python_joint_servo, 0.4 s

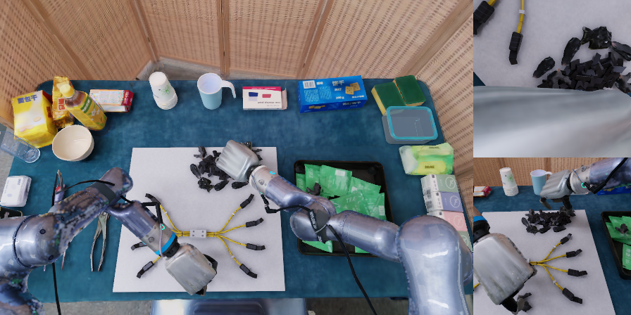R joints 70 -89 14 -71 -56 22 -52, 490 -30 79, 0 0 -100, 49 87 0, 62, tips -27 81 129, -38 134 140, -48 81 99, -53 75 77, -67 75 62. L joints -84 -93 21 -50 148 83 -4, 220 76 58, 0 0 -100, -79 -61 0, 53, tips 0 83 129, 15 128 149, 21 86 90, 34 80 75, 51 84 68. Camera 222 -29 840, 37 1 -93, 1 -100 0
right.servo_j([1.226, -1.545, 0.249, -1.244, -0.978, 0.376, -0.901])
right.gripper.move(0.062)
right.move_thumb(-0.027, 0.081, 0.129)
right.move_index(-0.038, 0.134, 0.140)
right.move_middle(-0.048, 0.081, 0.099)
right.move_ring(-0.053, 0.075, 0.077)
right.move_little(-0.067, 0.075, 0.062)
left.servo_j([-1.461, -1.631, 0.364, -0.873, 2.580, 1.441, -0.073])
left.gripper.move(0.053)
left.move_thumb(0.000, 0.083, 0.129)
left.move_index(0.015, 0.128, 0.149)
left.move_middle(0.021, 0.086, 0.090)
left.move_ring(0.034, 0.080, 0.075)
left.move_little(0.051, 0.084, 0.068)

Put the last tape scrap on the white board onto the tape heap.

right.servo_j([1.280, -1.504, 0.138, -1.391, -0.609, 0.579, -1.098])
right.gripper.move(0.069)
left.servo_j([-1.471, -1.652, 0.354, -0.922, 2.568, 1.374, -0.053])
left.gripper.move(0.060)
left.move_thumb(0.000, 0.084, 0.128)
